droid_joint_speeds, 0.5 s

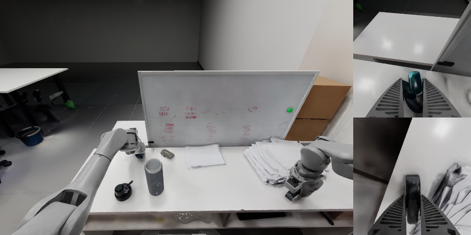R joints -77 -74 -14 -100 -43 4 71, 265 -552 26, 14 -31 -94, 91 41 0, 36. L joints 49 15 11 -83 -47 58 38, 536 259 26, 60 11 -80, 18 -98 0, 48. Base. Camera -116 26 686, 85 -1 -53, -1 -100 0

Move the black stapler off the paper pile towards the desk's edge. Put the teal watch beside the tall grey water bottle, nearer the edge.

[-0.12, -0.13, 0.16, -0.14, 0.13, -0.05, 0.06, 1.00, 0.02, -0.05, -0.14, -0.26, -0.13, 0.26, 0.21, 0.95, 0.000, 0.000, 0.000]
